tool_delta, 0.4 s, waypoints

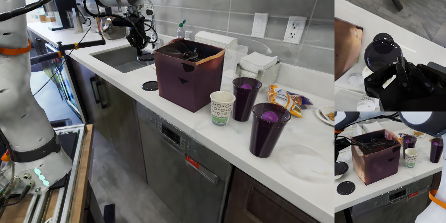R -150 311 1006, 0 100 -1, -89 1 46, 9. Camera 478, -2 55 83, 100 4 0

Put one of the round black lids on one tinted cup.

R518467356499500481491
